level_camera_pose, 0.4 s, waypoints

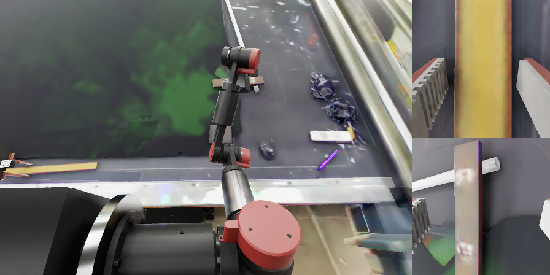R 178 607 573, 40 79 46, 5 48 -88, 69. L -743 744 211, 43 90 5, 9 1 -100, 42. Camera 759, 0 90 43, 100 0 0
R545652393540579546505548412069 L314686303543590505509501400042

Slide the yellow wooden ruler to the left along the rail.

R545652393540579546505548412070 L314682302543590505509501400051
